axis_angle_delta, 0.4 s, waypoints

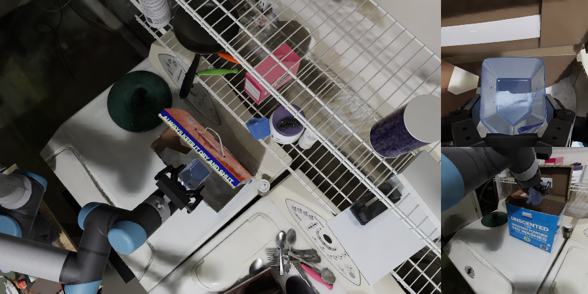R 571 -282 331, 75 15 -65, 9 -99 -12, 61. Camera 523 -465 1448, 15 17 -97, 77 -64 0

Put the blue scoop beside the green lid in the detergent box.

position: 6.7 -1.2 -6.0; rotation: 0.91 0.10 0.40 1.8; gripper: 2.2
